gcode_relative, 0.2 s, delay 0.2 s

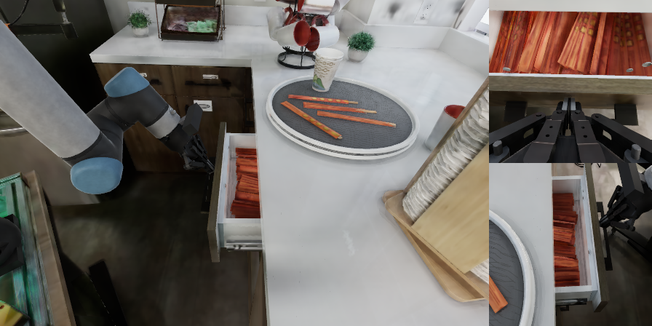R 503 -77 -56, 43 -34 -84, -61 -79 0, 1. Camera 277 -500 407, 47 56 -69, 78 -62 3

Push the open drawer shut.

G91 G1 X9.4 Y-6.9 Z0.0 A0.0 B0.0 C0.0 S0.5
